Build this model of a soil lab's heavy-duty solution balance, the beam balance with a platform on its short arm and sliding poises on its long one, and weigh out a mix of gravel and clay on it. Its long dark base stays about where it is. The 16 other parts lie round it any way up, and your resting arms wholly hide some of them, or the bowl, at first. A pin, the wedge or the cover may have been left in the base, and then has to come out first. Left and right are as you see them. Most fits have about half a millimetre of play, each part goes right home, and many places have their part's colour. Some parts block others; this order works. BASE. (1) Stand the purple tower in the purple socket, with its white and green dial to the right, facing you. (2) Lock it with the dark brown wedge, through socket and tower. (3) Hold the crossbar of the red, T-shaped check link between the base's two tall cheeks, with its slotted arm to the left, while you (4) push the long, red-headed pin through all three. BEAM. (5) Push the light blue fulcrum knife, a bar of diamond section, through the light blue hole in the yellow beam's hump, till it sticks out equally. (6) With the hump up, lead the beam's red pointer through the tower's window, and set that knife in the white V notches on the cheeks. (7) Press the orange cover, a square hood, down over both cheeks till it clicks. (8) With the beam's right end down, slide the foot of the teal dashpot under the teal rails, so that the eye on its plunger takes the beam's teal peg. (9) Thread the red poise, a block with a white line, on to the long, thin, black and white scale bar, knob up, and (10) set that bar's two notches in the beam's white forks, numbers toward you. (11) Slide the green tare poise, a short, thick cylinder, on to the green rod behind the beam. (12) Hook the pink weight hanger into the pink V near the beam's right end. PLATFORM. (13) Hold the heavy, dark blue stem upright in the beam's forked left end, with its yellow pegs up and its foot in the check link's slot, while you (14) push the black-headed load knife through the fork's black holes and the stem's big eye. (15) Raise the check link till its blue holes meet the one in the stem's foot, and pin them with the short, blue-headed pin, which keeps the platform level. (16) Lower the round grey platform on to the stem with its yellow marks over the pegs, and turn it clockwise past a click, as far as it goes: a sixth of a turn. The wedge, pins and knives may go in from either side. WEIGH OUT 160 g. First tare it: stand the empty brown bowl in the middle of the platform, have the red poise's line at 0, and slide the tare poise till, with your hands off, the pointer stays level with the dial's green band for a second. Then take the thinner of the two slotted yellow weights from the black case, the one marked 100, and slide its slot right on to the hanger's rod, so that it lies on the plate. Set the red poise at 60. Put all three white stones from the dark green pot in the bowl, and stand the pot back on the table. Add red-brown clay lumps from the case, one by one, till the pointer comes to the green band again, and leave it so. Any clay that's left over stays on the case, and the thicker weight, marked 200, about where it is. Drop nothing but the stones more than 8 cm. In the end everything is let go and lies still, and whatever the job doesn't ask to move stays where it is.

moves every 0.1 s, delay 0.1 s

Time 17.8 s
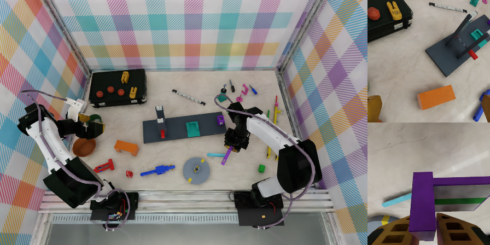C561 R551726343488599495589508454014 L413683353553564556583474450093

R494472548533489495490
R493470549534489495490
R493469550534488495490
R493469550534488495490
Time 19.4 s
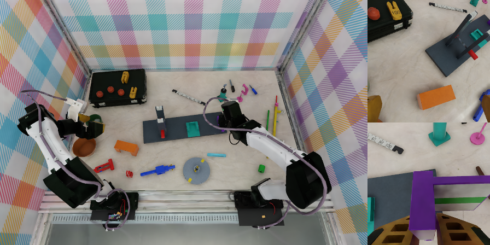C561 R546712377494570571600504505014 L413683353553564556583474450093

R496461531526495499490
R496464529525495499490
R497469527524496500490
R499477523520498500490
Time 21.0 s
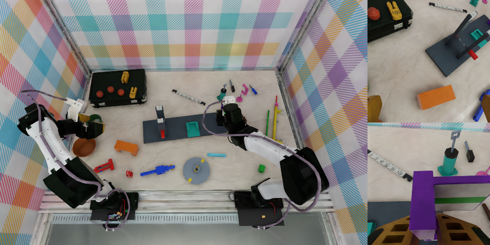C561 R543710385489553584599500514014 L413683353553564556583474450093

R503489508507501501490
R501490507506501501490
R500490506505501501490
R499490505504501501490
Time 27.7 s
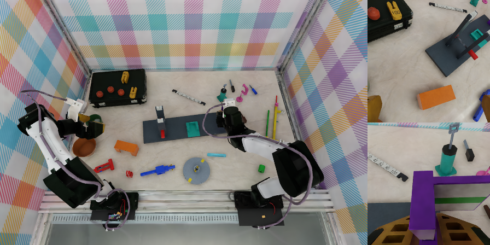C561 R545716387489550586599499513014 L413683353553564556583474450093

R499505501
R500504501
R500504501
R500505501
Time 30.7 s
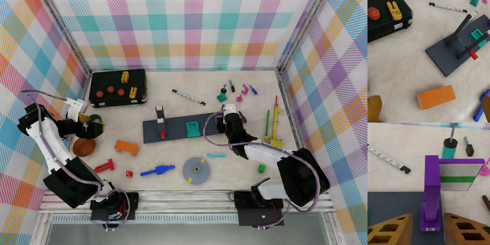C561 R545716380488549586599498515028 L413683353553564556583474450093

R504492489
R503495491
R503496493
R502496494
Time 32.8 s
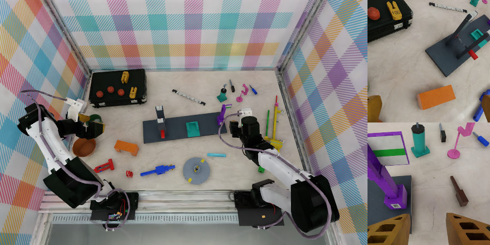C561 R562716373494555583600500507033 L413683353553564556583474450093

R521523505497485499500
R517521508499483499500
R516517511502483500500
R507506511504485500500
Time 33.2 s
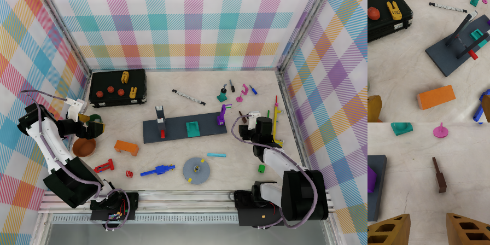C561 R574726372491563577599500511033 L413683353553564556583474450093

R502502512506485500500
R502501512506487500500
R505503513505489501500
R507501513505490501500
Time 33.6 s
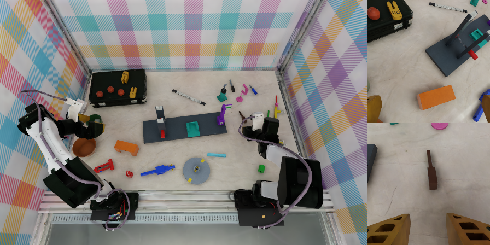C561 R578731373486565575598500519033 L413683353553564556583474450093

R501495513506491501500
R498491516507492500500
R495489519508493500500
R496491520508493500500
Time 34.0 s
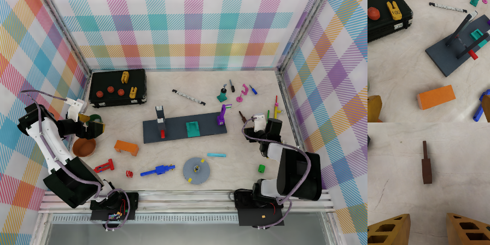C561 R580734373483566573598501521033 L413683353553564556583474450093

R496491521508494501500
R496490522508494501500
R496489522508494500500
R496487520508495500500
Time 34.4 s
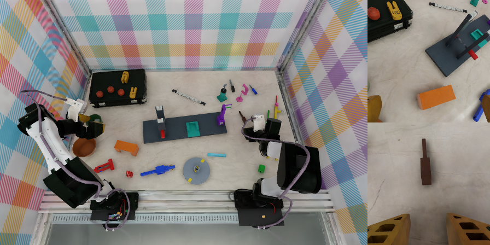C561 R580737375483566573598501522033 L413683353553564556583474450093

R496486518508495501500
R495486516507495501500
R495487515507495501500
R495488514506495501500
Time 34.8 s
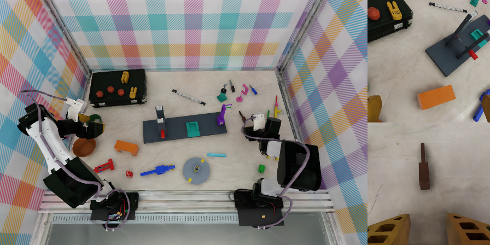C561 R580736376483565574598500522033 L413683353553564556583474450093

R495488514506495501500
R496490512505495501500
R497493507504496500500
R498497503502498500500
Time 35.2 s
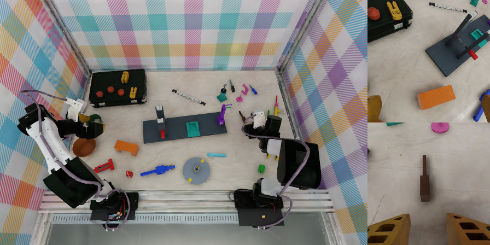C561 R579734379480562576597500525033 L413683353553564556583474450093

hold
hold
hold
R501502499
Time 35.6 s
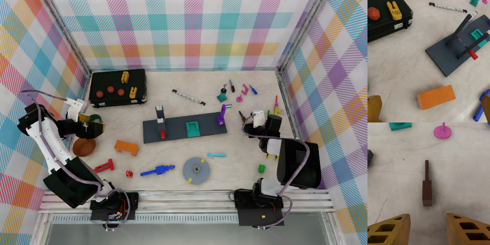C561 R579733380479560577596500527033 L413683353553564556583474450093

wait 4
R499506505
R497510511
R497509511
R497504514502500499500
R499500515503501499500
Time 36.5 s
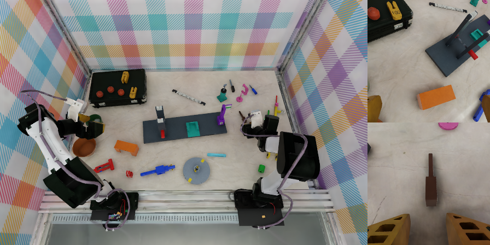C561 R577737381477562575596501528033 L413683353553564556583474450093

R500502515503502499500
R500503513
R501501509501503499500
R502500510501503499500
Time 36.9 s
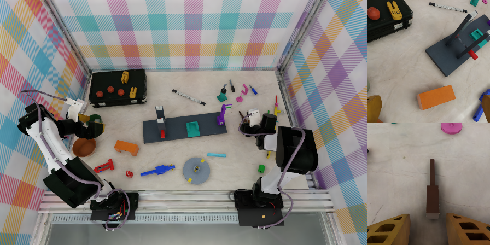C561 R576739384476561575595500530033 L413683353553564556583474450093

R502500510501503500500
R502503510501503500500
R501505509500503500500
R501503507500503500500
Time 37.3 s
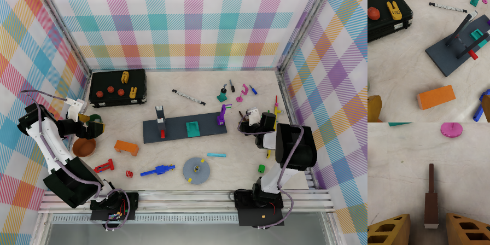C561 R576740387476561576595500530033 L413683353553564556583474450093

R502500506501504500500
R503498504501504500500
R503499503500504500500
R503500502499504500500
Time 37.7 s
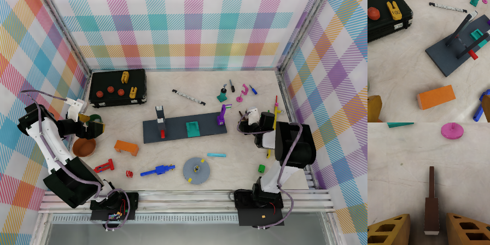C561 R576740388476560576595500530033 L413683353553564556583474450093

R503501502499503499500
R503500501
R502500501
hold
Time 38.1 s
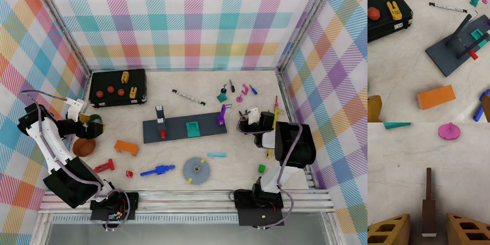C561 R576740388478560577596499528033 L413683353553564556583474450093

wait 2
R500502498
R500502498
R500502498
R500502498
R500502498
R500502498
R500501499499500500467
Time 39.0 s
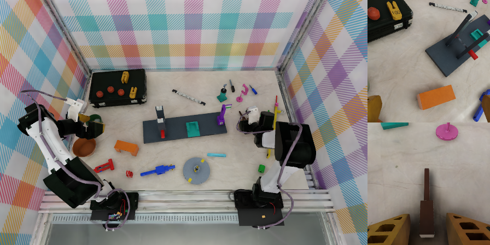C561 R576740389479560577596499527033 L413683353553564556583474450093

R500501499500500500467
R500500499500500500487
R500500500500500500489
R500500499500500500489
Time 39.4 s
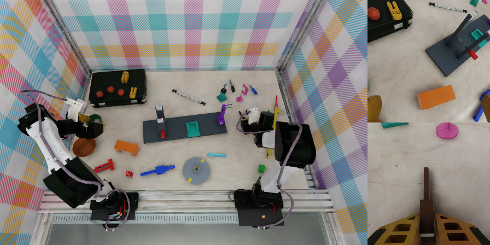C561 R576740388479560577596499527011 L413683353553564556583474450093

R500500499500500500489
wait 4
R500498500
R500497500
R500495499
R500493499
R500490499
R500487500
R500480501
R500475503
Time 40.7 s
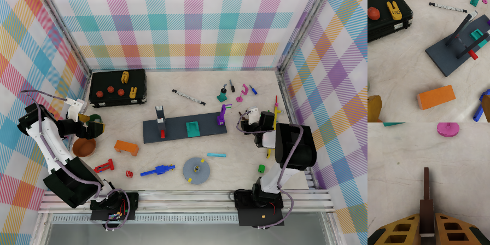C561 R576740387479562575596500527011 L413683353553564556583474450093

R500466496503501499490
R500461489503502497490
R500462474501505495490
R499469462499507493490
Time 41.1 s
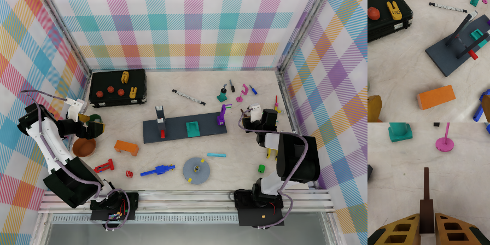C561 R576729386480559578596497526011 L413683353553564556583474450093

R493494454497508494490
R490516453496510496490
R482527458496510499490
R479522464499511501490
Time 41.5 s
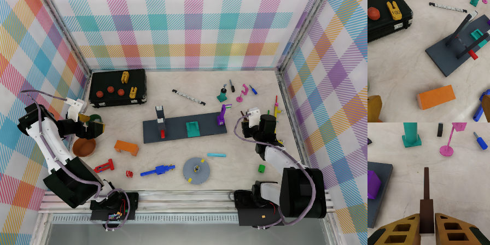C561 R571723374486558580597491524011 L413683353553564556583474450093

R484508478503510501490
R487500484506511502490
R488498487507512503490
R486499489507510503490
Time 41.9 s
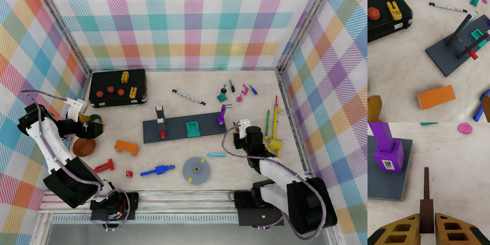C561 R562729364488560579597491522011 L413683353553564556583474450093

R489497494508510504490
R494496500508510505490
R495497502508509505490
R496500504506508504490
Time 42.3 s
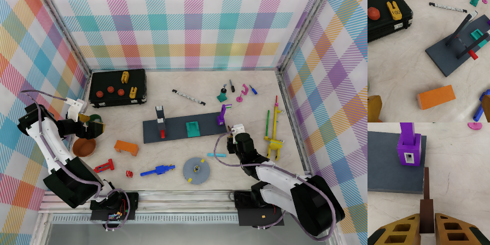C561 R556730360489558581598492519011 L413683353553564556583474450093

R495500505506507504490
R496499507507506505490
R496497507507505505490
R496497507507504505490
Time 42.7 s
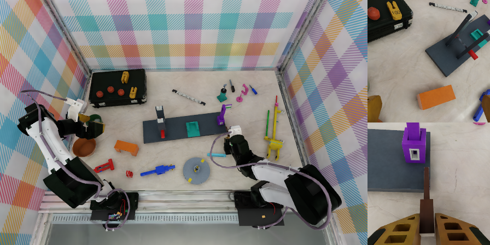C561 R553733360490558581599494516011 L413683353553564556583474450093

R495496507507504505490
R496497507506503505490
R497497506506503504490
R497497505506503504490
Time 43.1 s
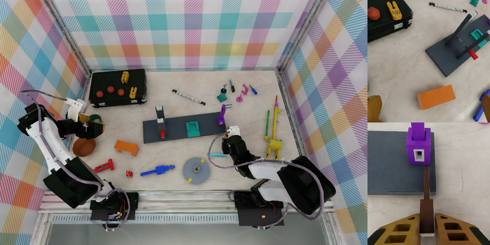C561 R551734362489556582599496515011 L413683353553564556583474450093

R497497505506503504490
R497497504505503504490
R498497504505503504490
R498497504505503504490
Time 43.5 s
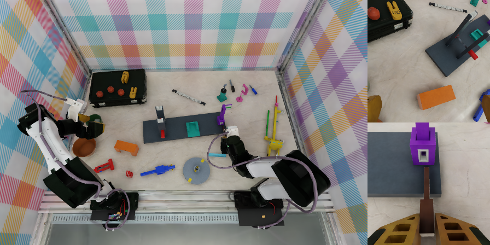C561 R549735362488555583599498515011 L413683353553564556583474450093

R498497504505503503490
R499497504505503503490
R499496504505503503490
R500495504505503503490
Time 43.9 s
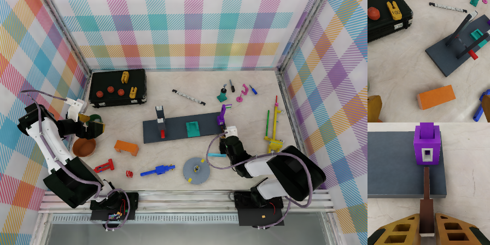C561 R548736363488555583599499515011 L413683353553564556583474450093

R500495503505503503490
R501494503505503502490
R502495502504503502490
R503495502504503502490
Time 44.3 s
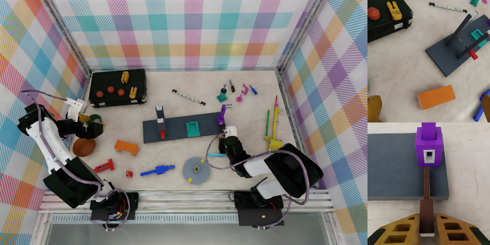C561 R547736363487554583599500515011 L413683353553564556583474450093

R503495502504503502490
R503496501503502501490
R502498500
hold
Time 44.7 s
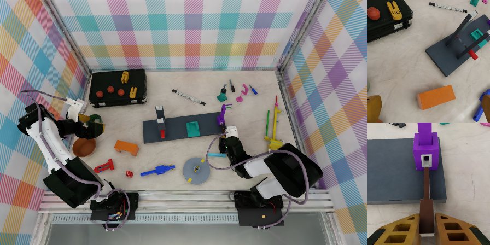C561 R548735364488551585599501513011 L413683353553564556583474450093

hold
hold
hold
hold
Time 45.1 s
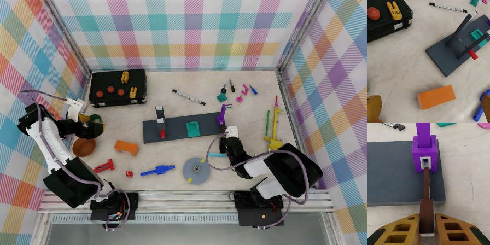C561 R548735364489550586599501513011 L413683353553564556583474450093

R500501502
R501500504
R500500506
R498498509
R497498509
R497495509
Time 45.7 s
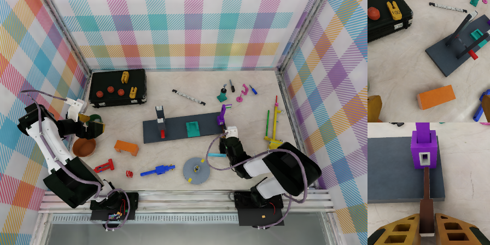C561 R549736364489552585599500513011 L413683353553564556583474450093

R496493510502499502490
R495492510503499502490
R495492509503499502490
R495492509502499502490
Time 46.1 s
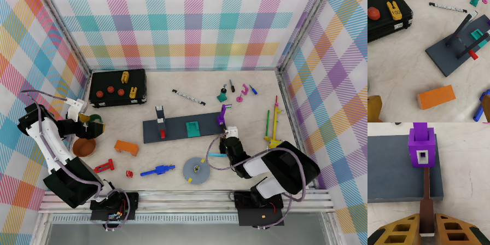C561 R549737364490552585599500512011 L413683353553564556583474450093

R495492508
R496495506
R497499501
hold
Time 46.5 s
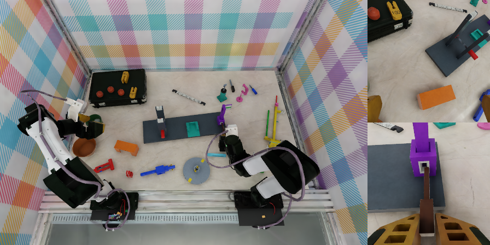C561 R548735366489550586599501512011 L413683353553564556583474450093

hold
R498499500500498500490
R498499500
R498499500
R498499500
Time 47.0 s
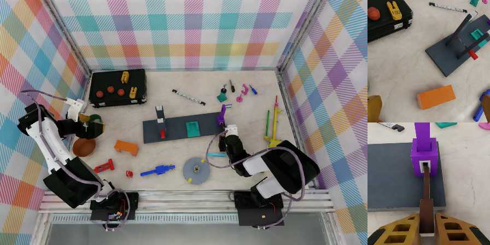C561 R548735366488550585599501513011 L413683353553564556583474450093

hold
hold
hold
R501499500
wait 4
R501499501
R501499502
R501499503
R500499504
R499498504501500500490
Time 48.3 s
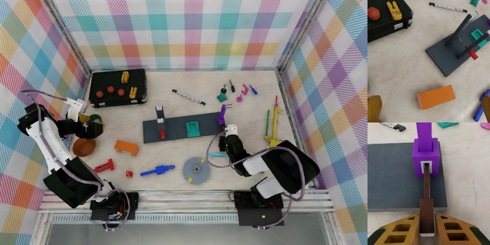C561 R548735366488550585599501514011 L413683353553564556583474450093

R498499505
R499500504
R499501503
R499502502
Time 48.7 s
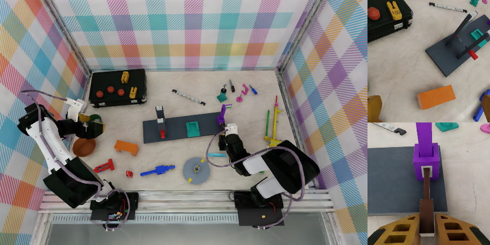C561 R548734367487549586599502514011 L413683353553564556583474450093

R499502502
R499502501
R500502502
R500502501
R500502501
hold
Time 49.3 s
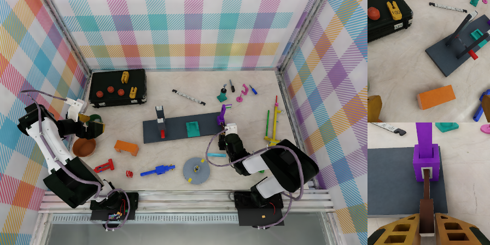C561 R547734368488549586599501514011 L413683353553564556583474450093

hold
hold
R500501502
R499501504
R499501507
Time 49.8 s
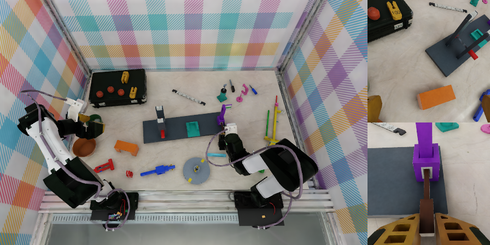C561 R547735368488550586599501514011 L413683353553564556583474450093

R499500508
R499500509
R498500509
R498500509
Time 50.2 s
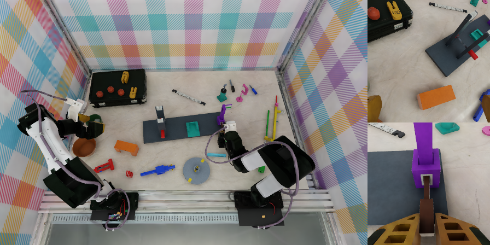C561 R547735371488550586599501513011 L413683353553564556583474450093

R498500509
R499501508
R499501508
R499501505
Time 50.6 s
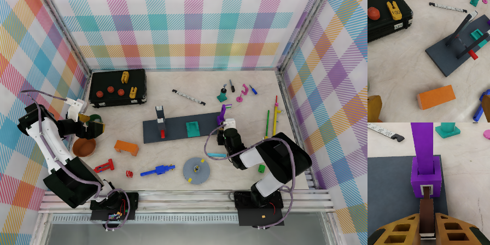C561 R547735374488550586599501513011 L413683353553564556583474450093

R499501505
R499501506
R499501506
R499501506
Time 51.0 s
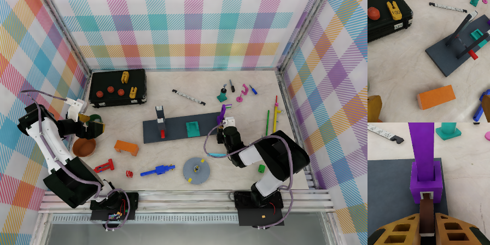C561 R546735376488550586599501513011 L413683353553564556583474450093

R499501506
R499501505
R499501503
R499500502
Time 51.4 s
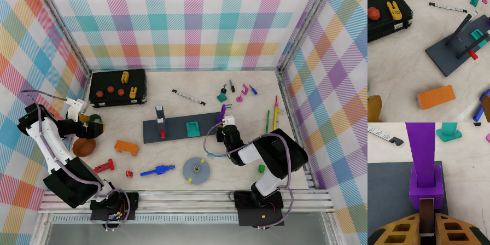C561 R546735378488550586599501513011 L413683353553564556583474450093

R499500502
R499500502
R499500502
R499500502
R499500502
R500500502
R499500502
R499500502
R499500502
R499500502
R499500502
R500500502499500500517
R499500502499500500517
R500497494499500500514
R502499482
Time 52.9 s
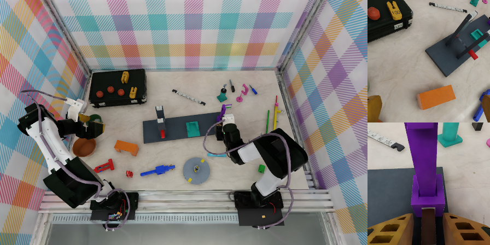C561 R545733379488548587599502513027 L413683353553564556583474450093

R503502480497500498500
R505501475497500499500
R507504473495500498500
R509506471495501497500
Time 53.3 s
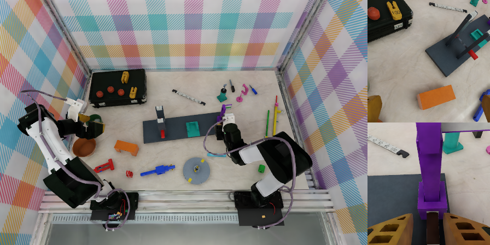C561 R545730378486546588599503515027 L413683353553564556583474450093

R508506474495502497500
R508509476495502497500
R511511477494503497500
R512510477494504497500
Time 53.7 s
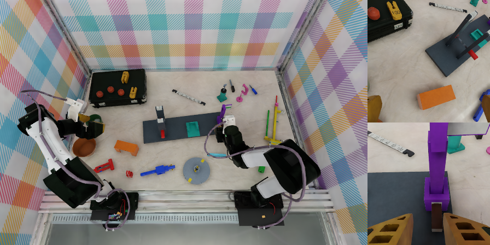C561 R544727374484546587599503517027 L413683353553564556583474450093

R512509477495504497500
R511510479495503497500
R512514481495503497500
R511515484495504497500
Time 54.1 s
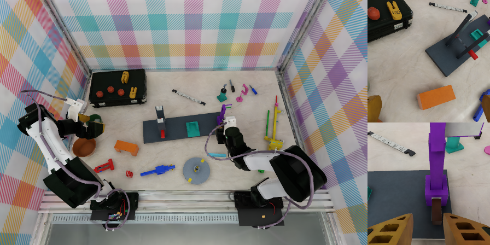C561 R544726372484546587599503517027 L413683353553564556583474450093

R511515485495504497500
R510514486495503497500
R510513486496503497500
R508511489497503497500
